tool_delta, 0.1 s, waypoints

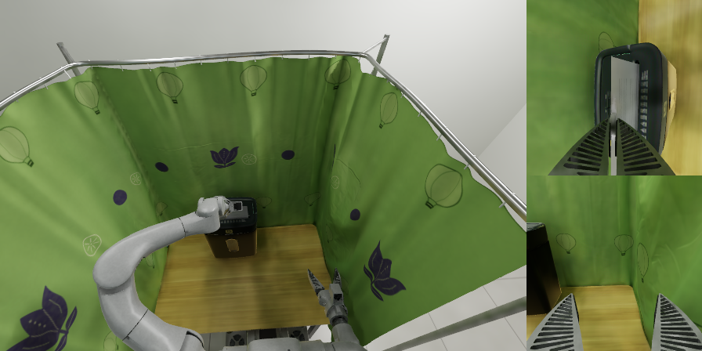R 270 1087 421, -3 38 93, 100 0 3, 119. L -192 917 663, -3 82 58, 6 58 -81, 8. Camera 1428, -1 72 69, 100 1 0

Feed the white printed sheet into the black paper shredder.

L501501503500500501492
